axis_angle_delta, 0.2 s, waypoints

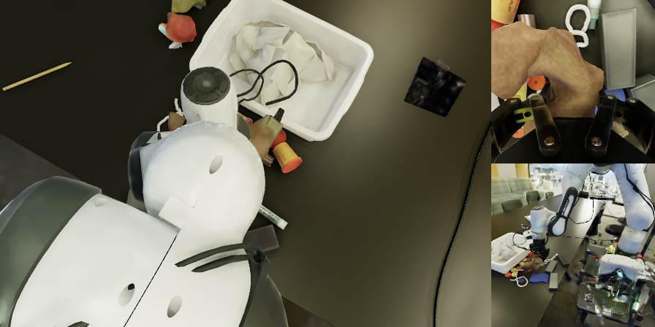R 519 76 93, 0 0 -100, -100 8 0, 58. Camera 286 -114 1029, 25 14 -96, 48 -88 0

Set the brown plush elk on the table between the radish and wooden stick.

position: 0.3 0.3 3.7; rotation: -0.99 -0.02 0.11 0.3; gripper: 1.8
